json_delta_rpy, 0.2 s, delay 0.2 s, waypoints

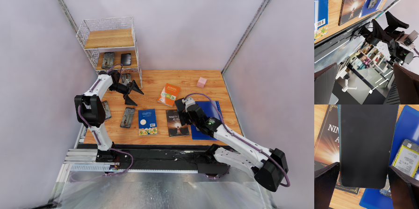R 235 -170 125, 70 21 -68, 38 -92 10, 76. L 317 143 209, -7 -84 -54, 43 -52 74, 84. Camera -114 11 864, 51 2 -86, 2 -100 -1

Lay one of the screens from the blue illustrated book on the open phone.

{"right": {"position": {"x": -7.9, "y": -19.1, "z": -6.9}, "rotation": {"roll": 0.2, "pitch": 8.0, "yaw": -11.5}, "grip": 0.73}, "left": {"rotation": {"roll": -0.3, "pitch": -0.3, "yaw": 0.0}}}
